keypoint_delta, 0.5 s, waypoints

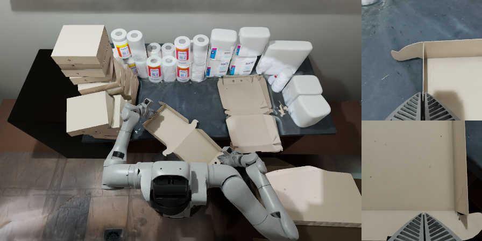R 258 1323 409, -37 87 33, 65 -1 76, 0. L -183 1315 754, 37 82 44, 76 1 -65, 2. Camera 1370, 0 89 46, 100 0 0

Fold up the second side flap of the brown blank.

R518504517455483485507483545 L500500500497500503504500497
